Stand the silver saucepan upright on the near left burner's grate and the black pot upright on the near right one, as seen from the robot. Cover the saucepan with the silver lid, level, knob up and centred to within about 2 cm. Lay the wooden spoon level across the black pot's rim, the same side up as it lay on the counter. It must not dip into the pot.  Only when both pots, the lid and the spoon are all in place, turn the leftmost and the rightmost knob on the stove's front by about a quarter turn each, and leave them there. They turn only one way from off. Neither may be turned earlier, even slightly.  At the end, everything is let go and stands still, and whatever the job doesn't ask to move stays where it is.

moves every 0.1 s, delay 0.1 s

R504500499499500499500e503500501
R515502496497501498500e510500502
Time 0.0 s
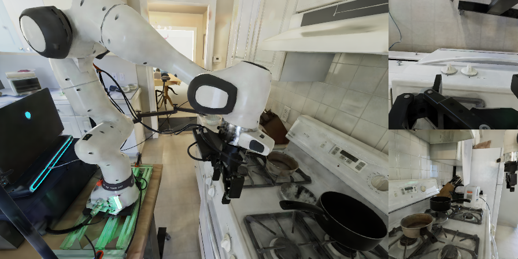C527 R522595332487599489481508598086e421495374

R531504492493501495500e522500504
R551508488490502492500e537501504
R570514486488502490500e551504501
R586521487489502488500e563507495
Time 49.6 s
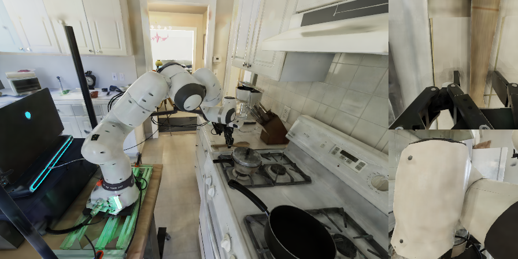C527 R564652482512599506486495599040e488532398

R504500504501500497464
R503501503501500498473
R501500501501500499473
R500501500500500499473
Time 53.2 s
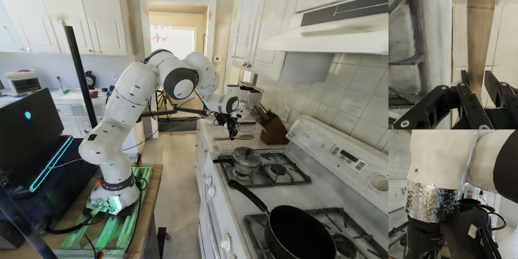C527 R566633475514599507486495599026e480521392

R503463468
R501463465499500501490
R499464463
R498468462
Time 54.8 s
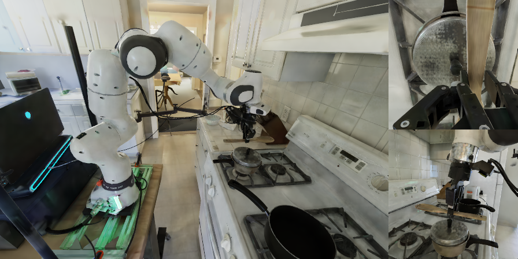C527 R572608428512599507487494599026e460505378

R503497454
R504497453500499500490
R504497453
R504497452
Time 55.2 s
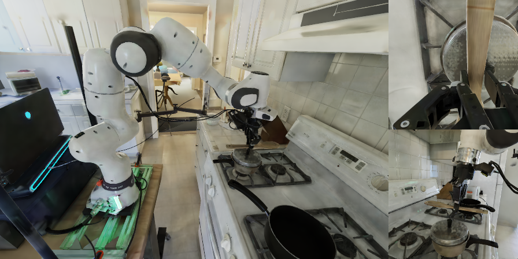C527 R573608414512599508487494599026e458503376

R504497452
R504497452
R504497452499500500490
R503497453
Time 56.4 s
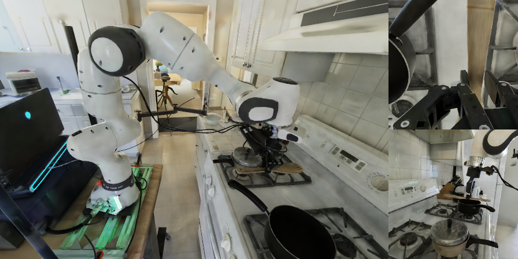C527 R575607371511599506488496599026e455503369

R512501455501499502490
R513503455
R515505454
R516507452
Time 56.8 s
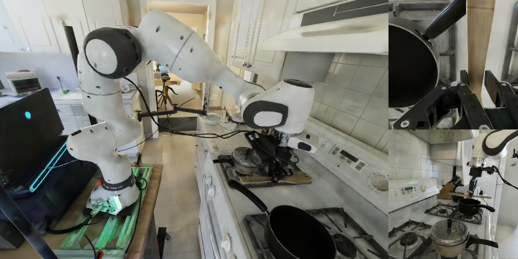C527 R576606357510599506489496599026e456504365

R516509451
R516511450
R516512449
R516514449
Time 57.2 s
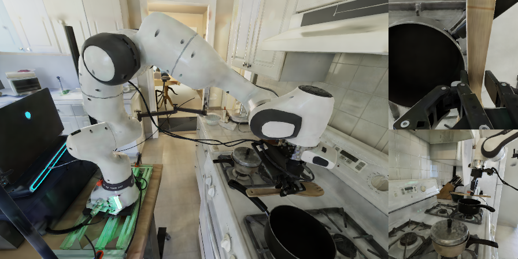C527 R578608344510599507489494599026e459506360

R516516448
R515520452
R515522457
R514522465
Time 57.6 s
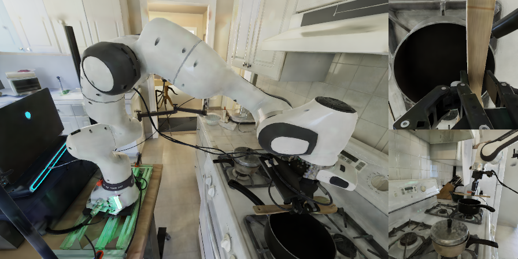C527 R580611331511599507489494599026e462510354

R512523476
R511522484
R510521489
R510519490
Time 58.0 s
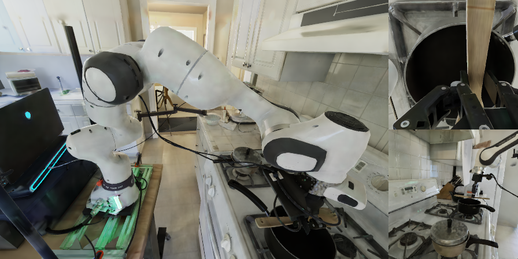C527 R580617326509599509489493599026e465513350

R511517490
R512516490
R512516490497500498490
R511516490497500498490
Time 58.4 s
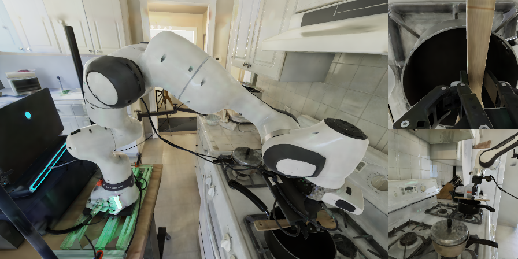C527 R580620326508599509488492599026e466514349

R511515490497500498490
R510513490497500499490
R509511491497500499490
R509509491497499499490
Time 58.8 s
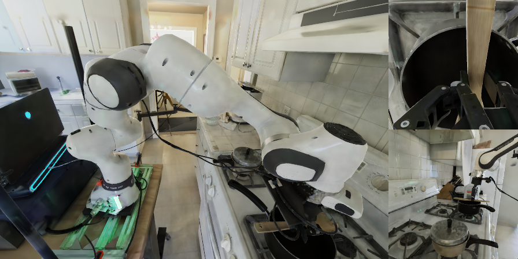C527 R580622326508599510488491599026e466515349

R510508491497499498490
R510507491497499498490
R510507491497500498490
R508507492
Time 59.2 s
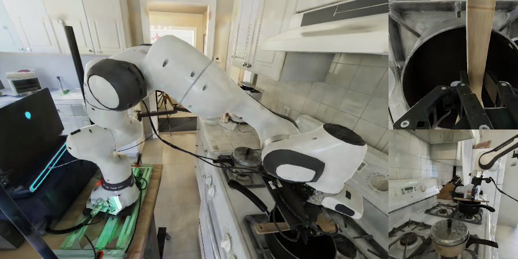C527 R581622325509599509488492599026e467516348

R507505495
R505503497
R504500499
R501498500
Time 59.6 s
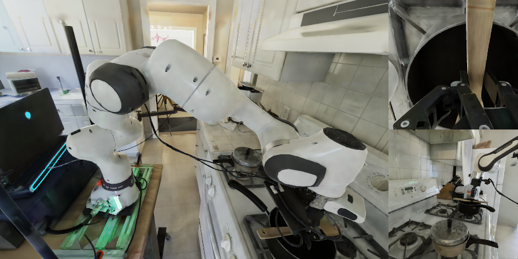C527 R583624324510599507487494599026e468517347

hold
R498499501
R498499501
R498499501
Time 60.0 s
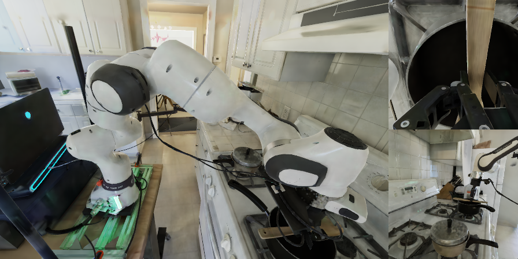C527 R583624324511599507488494599026e468517347

R498499500
R498499500
R498499500
R498499500
R498499500
R498499500500499501517
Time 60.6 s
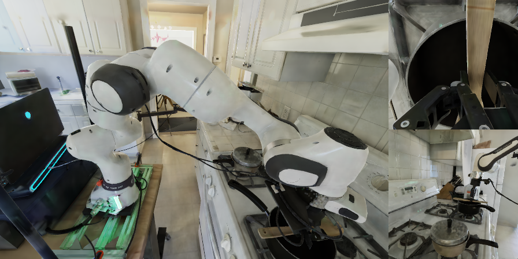C527 R583624324511599507488494599026e468517347

R498499500500499501517
R498499500500499501517
R498499501500500501510
R498499501
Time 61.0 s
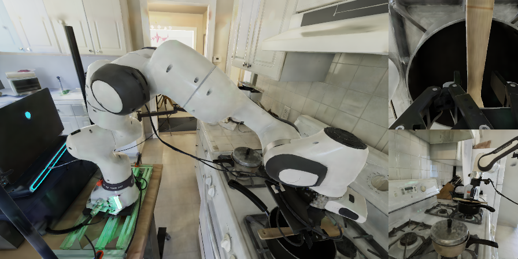C527 R583624323510599507488494599043e468517347

R498499501
hold
hold
hold
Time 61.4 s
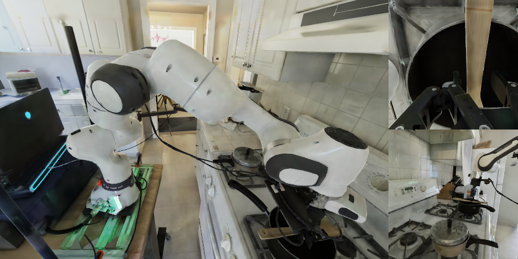C527 R583624324510599507488494599043e468517348

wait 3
R496488499
R492475499
R482467497500500497500
R474463497501500494500
R462470498502499489500
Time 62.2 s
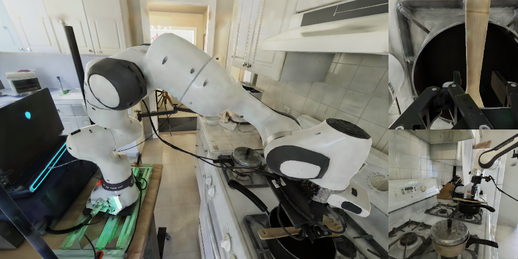C527 R582618322510599505489496599043e465514350

R454479499502498486500
R448488498501498483500
R445494498499499482500
R443497497498499482500
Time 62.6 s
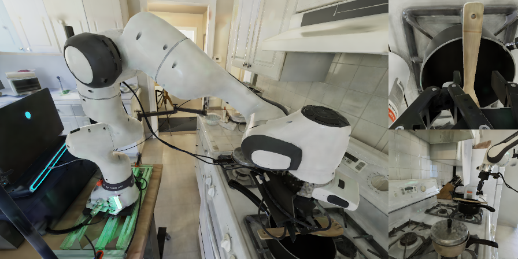C527 R572610321522597509488494599043e454506356

R443497496497499482500
R455498497496500487500
R459498495495500488500
R465498495495500489500
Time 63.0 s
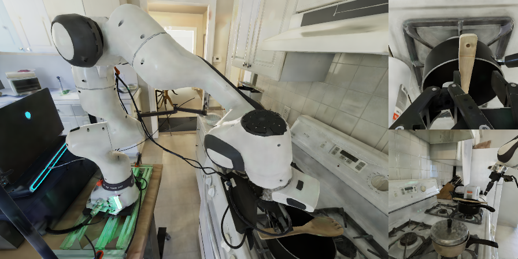C527 R559609321536593511487494599043e443499367

R468498494496500489500
R472499492496500492500
R475499490496500493500
R478500491496501493500
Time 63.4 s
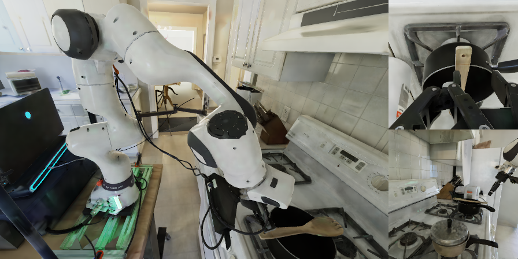C527 R552607321544589511486495599043e438497374

R481501491496501493500
R482502492496501494500
R484502492496501495500
R485501493496500495500
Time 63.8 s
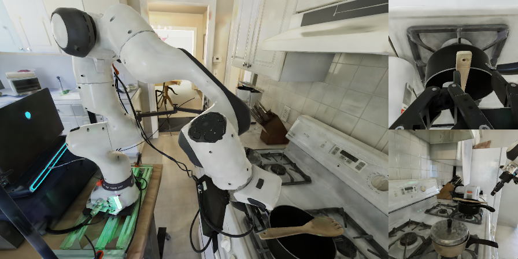C527 R548607320548587510486496599043e436496378

R485501493496500495500
R488502494496501496500
R490502494497501497500
R492503495497501498500
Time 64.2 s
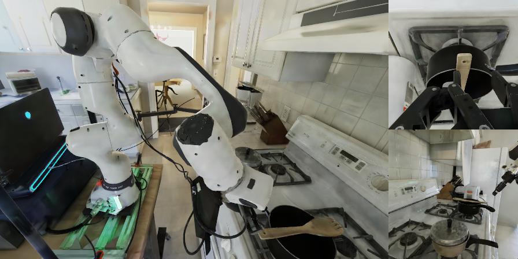C527 R545606319551586510486497599043e434496380

R494503495497501498500
R495504495497501498500
R495504495497500498500
R495504495497500498500
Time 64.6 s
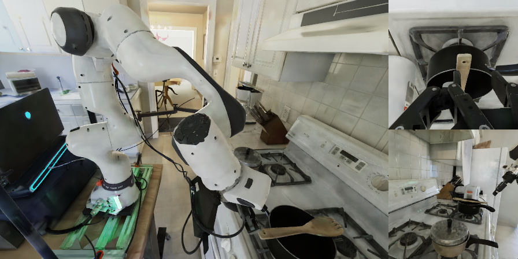C527 R545606319551585509486497599043e434496380

R496502496
R498501498
hold
hold
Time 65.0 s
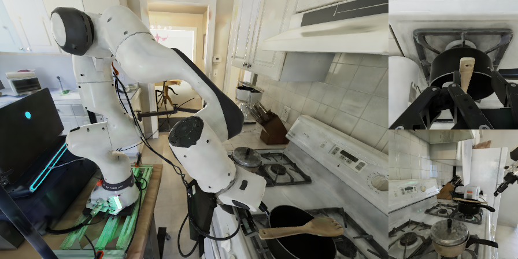C527 R543607318553585507486500599043e433496381

hold
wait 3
R500502500502502500500e501500498
R498508500507506501500e504500494
R495518501514512502500e507501487
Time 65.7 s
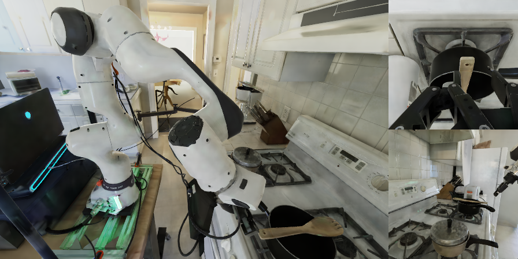C527 R544607318553584507487500599043e433496381

R491530502523520503500e511502479
R489541504533528504500e515503469
R488549506542535504500e519505459
R488553507549540505500e521508452
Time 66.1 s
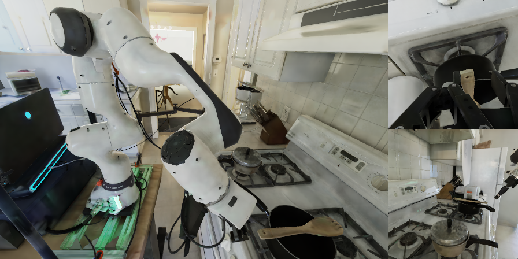C527 R540614319554583513507480598043e435496377

R489555509554545506500e523511446
R492555511558548507500e523515442
R494553513562551508500e522518440
R496550511565552508500e519522437
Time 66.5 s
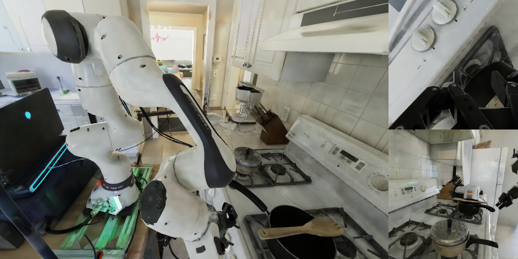C527 R535630322560575527548439563043e440499364

R498545508567553508500e516526435
R500542504567553507500e513529436
R501539499567553506500e510532437
R501536494565551505500e507534440
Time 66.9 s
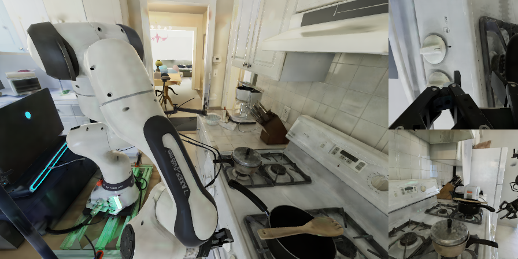C527 R532644324572560534567428486043e445505349

R500534491562548503500e504535443
R500531488558545501500e501535448
R499528486553541500500e499534453
R499525485548536499500e498532459
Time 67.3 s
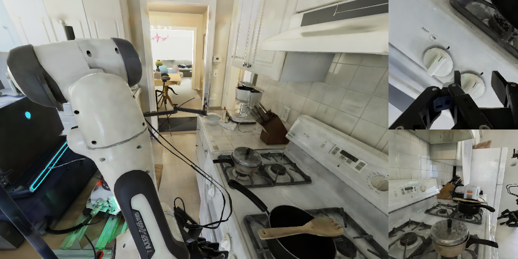C527 R530655322584547525546458422043e446513335

R499520486541531497500e497528465
R501514487533524496500e496524472
R503508490524517496500e497518480
R505502493516510496500e497512486
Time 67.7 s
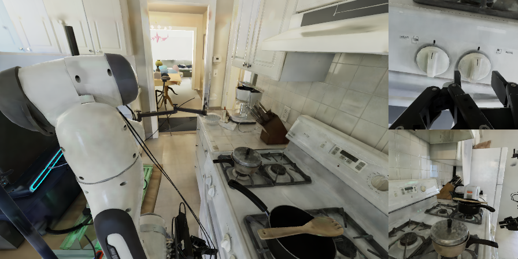C527 R527662319590542514520489403043e446519326

R508498494511506496500
R509495495508504496500
R509495496507503496500
R509495497506502496500
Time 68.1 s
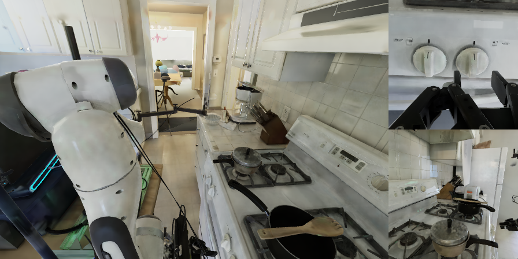C527 R526663318590541511515495401043e446521324

R509495498506502496500
R507497498505501497500
R505499499504501498500
R503500500
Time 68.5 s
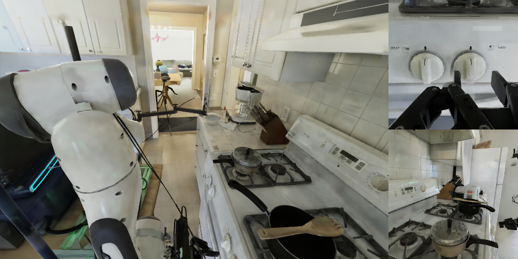C527 R528662317592538511512499401043e446522324

hold
R500499502
R499499502
R499499502
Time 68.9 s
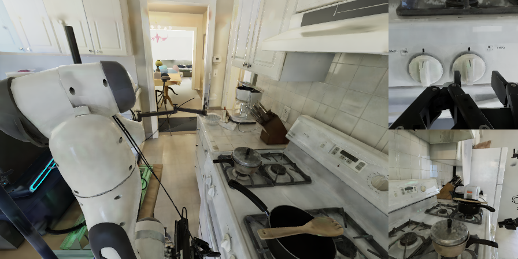C527 R529662317592537511511501401043e445523323

R499499502
R499499501
hold
hold
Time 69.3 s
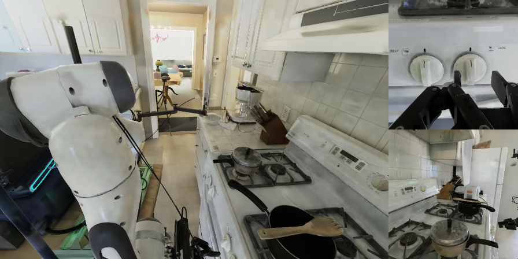C527 R529662317592537512512501401043e445523323

hold
R507506501500500497500
R513512501500500495500
R516516501500500494500
R516520502500500494500
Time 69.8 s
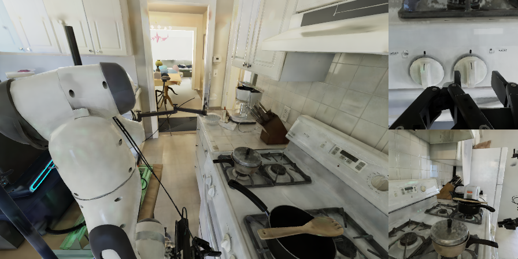C527 R530662317593535512512502401043e446524322

R516521502499499495500
R514519502498499496500
R513516501497499496500
R510512501497499497500
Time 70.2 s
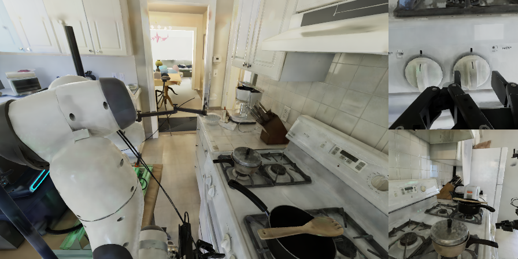C527 R534666317594530512512503401043e447530317

R510511502497499498500
R510510503497499499500
R511509503497499500500
R510508503497499500500
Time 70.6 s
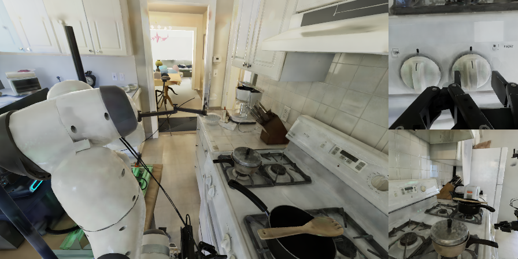C527 R536668317595529512512503401043e448533315

R509508503497500500500
R506508502
R504508501
R503508500497501501460
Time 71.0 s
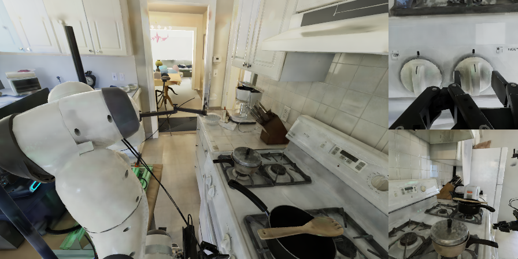C527 R538668318595528513513503401043e449534315

R503507500497501501460
R502507500497501501460
R502506500498501501470
R500504499499500501480
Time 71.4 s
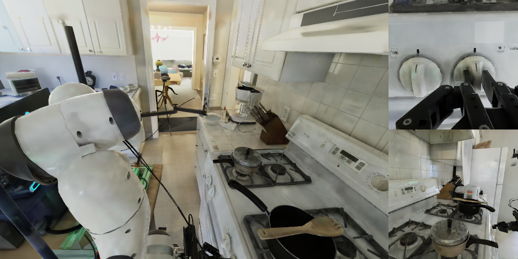C527 R538669318595528512513501401015e449535315

R499503499500500501489
R499503499500500501488
R499503499500500501488
R499503499
R499503499
R499503499
R499503499
R499503499482495499490
R499503499465490497490
R499503499451486495490
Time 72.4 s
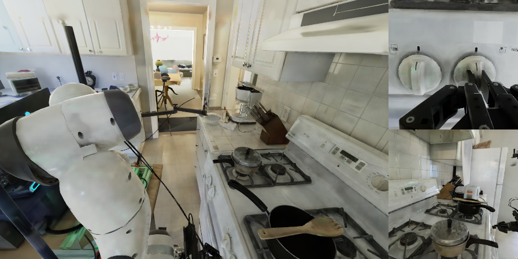C527 R539669318595528512515492401011e450535315

R499503499445484495490
R499503499441483495490
R499503499440482495490
R499502499439482495490
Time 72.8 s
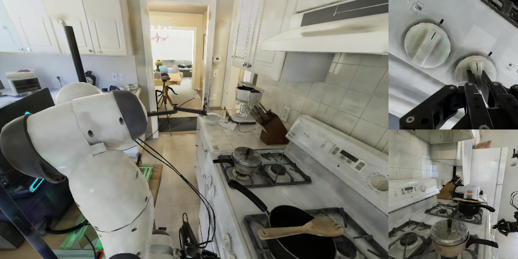C527 R538669318596527512526441424011e453535316

R499502498439482495490
R499502499441482495490
R499502499444483496490
R500502499461488498490
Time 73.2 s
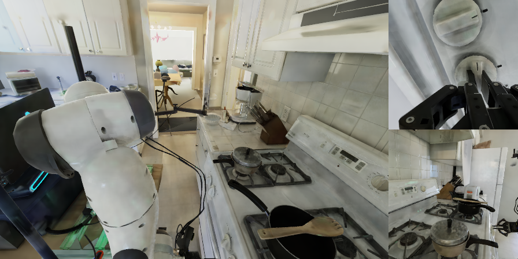C527 R538670318596527512529407477012e456534318

R500501499477493500490
R500501499489497501490
R500501499495498502490
R500501499497499502490
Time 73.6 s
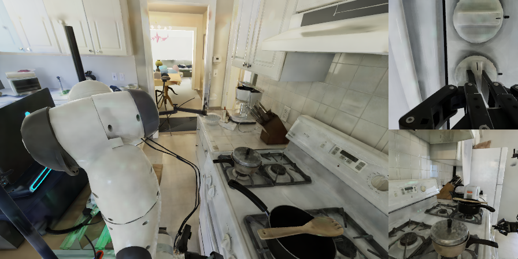C527 R538670318596527512527404503012e457534319

hold
hold
hold
hold
